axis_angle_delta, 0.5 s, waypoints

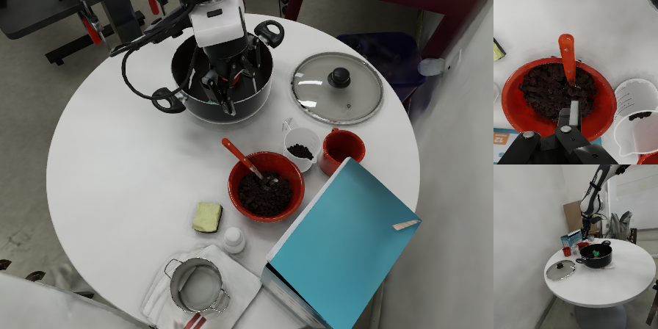R 752 -11 193, 25 4 -97, -26 96 -3, 62. Camera 1065 -239 674, -36 28 -89, 61 79 0

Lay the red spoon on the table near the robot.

position: -0.9 -5.1 0.2; rotation: 0.80 0.55 0.25 2.1; gripper: 6.3
